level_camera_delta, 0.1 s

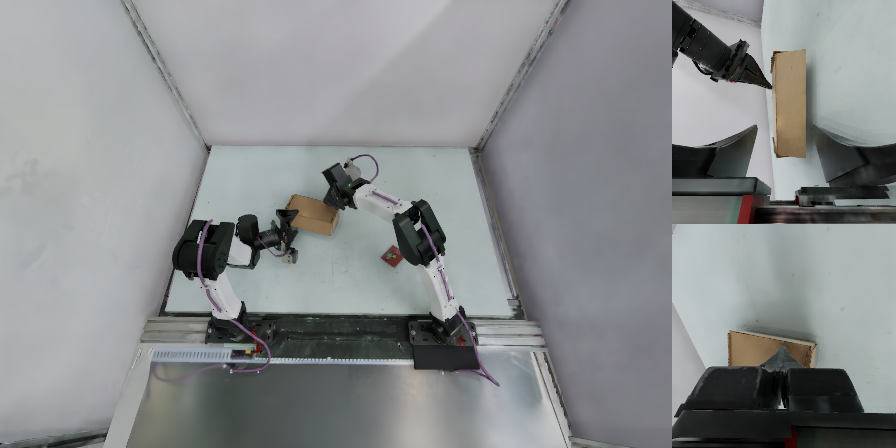R -34 916 622, -22 78 59, 86 43 -26, 0. L -150 919 534, 85 27 45, -11 93 -35, 88. Camera 985, -1 87 50, 100 1 0

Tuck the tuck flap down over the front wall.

R502504497498500498500 L502509514499498501501
